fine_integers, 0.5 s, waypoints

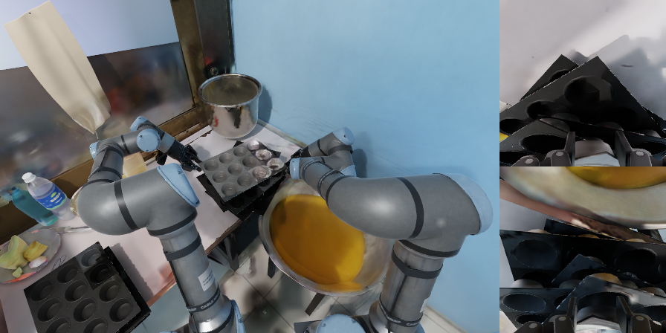R 641 -203 162, 25 59 -77, -92 40 0, 41. L 692 184 165, -6 -64 -77, 100 -8 0, 40. Camera -61 -4 952, 68 -4 -73, -8 -100 -3
64066,-20334,16167,-13790,21023,5018,4057,69239,18362,16493,19046,17531,-6936,4016

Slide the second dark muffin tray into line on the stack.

64006,-20830,16225,-14917,20365,5524,4029,65037,17956,16390,17963,18352,-6562,4018
